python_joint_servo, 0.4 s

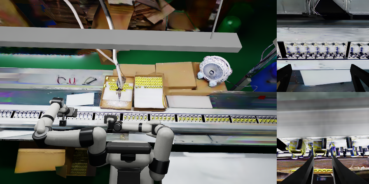R joints -24 2 -84 -88 -103 3 -80, 352 177 -3, 58 0 -81, 2 100 2, 27. L joints -43 84 -54 -92 -103 -61 8, 308 479 119, 0 1 -100, -1 100 1, 89. Camera -111 -29 1288, 48 -1 -88, 2 -100 2
right.servo_j([-0.412, 0.035, -1.465, -1.532, -1.794, 0.050, -1.395])
right.gripper.move(0.027)
left.servo_j([-0.753, 1.469, -0.944, -1.600, -1.791, -1.070, 0.135])
left.gripper.move(0.089)

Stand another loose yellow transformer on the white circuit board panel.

right.servo_j([-0.531, 0.188, -1.408, -1.734, -1.695, -0.005, -1.433])
right.gripper.move(0.028)
